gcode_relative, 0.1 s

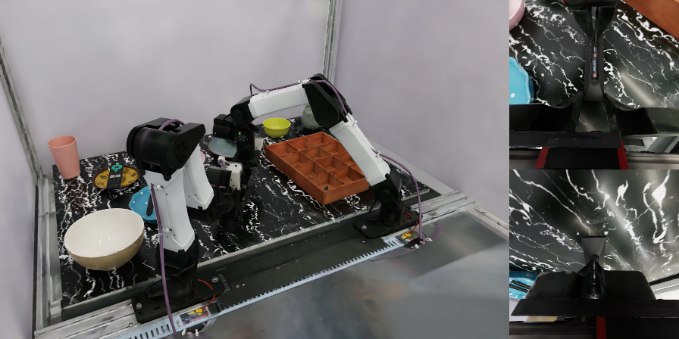R 324 -7 32, 7 -9 -99, -65 -76 2, 1. L 230 75 20, 66 -59 -47, -66 -75 1, 44. Camera -633 421 705, 78 -37 -51, -44 -90 0

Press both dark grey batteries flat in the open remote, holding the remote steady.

T1 G91 G1 X-1.4 Y-1.5 Z-4.5 A-0.7 B0.6 C-0.1 S2.2
T2 G91 G1 X0.0 Y0.0 Z0.0 A0.0 B0.0 C0.0 S29.9
